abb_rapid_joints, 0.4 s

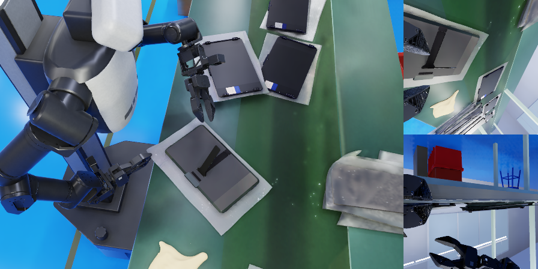R joints 42 -18 23 -83 107 -6 -56, 105 -26 4, 70 71 0, 0 -1 100, 2. L joints 17 23 11 -136 56 73 -20, 317 70 161, 36 -82 -45, -52 -58 63, 49. Camera 404 -660 1242, -7 52 -85, 99 14 0
T_ROB_R: MoveAbsJ [42.0,-18.3,22.8,-83.1,107.0,-6.1,-56.0], vmax, fine, tool0;
T_ROB_R: g_MoveTo 2.4;
T_ROB_L: MoveAbsJ [17.4,23.1,10.6,-136.0,56.1,72.6,-20.4], vmax, fine, tool0;
T_ROB_L: g_MoveTo 48.8;

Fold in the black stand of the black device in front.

T_ROB_R: MoveAbsJ [42.1,-18.6,22.7,-82.7,107.0,-5.8,-56.8], vmax, fine, tool0;
T_ROB_R: g_MoveTo 26.3;
T_ROB_L: MoveAbsJ [17.4,23.2,10.6,-136.0,56.1,72.5,-20.4], vmax, fine, tool0;
T_ROB_L: g_MoveTo 48.1;
